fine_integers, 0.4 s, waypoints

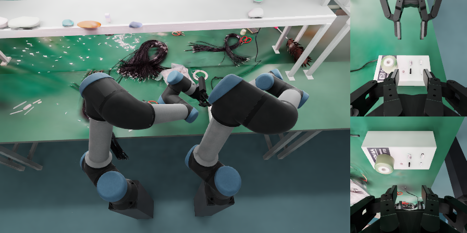R 466 -348 169, 3 71 -70, -100 4 0, 43. L 469 -238 171, -2 -70 -71, -100 3 0, 42. Camera -182 -23 1049, 53 -1 -85, -4 -100 -1
46647,-34760,16883,-17198,17823,7165,4281,46909,-23831,17097,17355,-17861,7176,4215

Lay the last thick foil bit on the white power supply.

done
